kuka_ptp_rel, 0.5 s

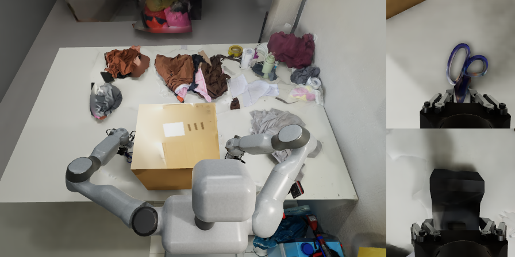R joints 52 58 -122 108 -4 -18 -42, 483 -236 28, 33 -18 -93, 48 88 0, 81. L joints 143 29 -78 -78 4 -2 55, 480 506 12, 7 16 -98, -93 36 0, 27. Camera -101 27 1352, 50 1 -87, -1 -100 -2

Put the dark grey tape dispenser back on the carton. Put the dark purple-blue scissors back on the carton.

R: PTP_REL {A1 6.15, A2 -1.59, A3 0.10, A4 2.94, A5 1.43, A6 2.54, A7 -3.00}
R: GRIP(39.3)
L: PTP_REL {A1 -5.43, A2 -2.29, A3 -0.26, A4 -3.12, A5 0.34, A6 -0.64, A7 5.10}
L: GRIP(0.0)
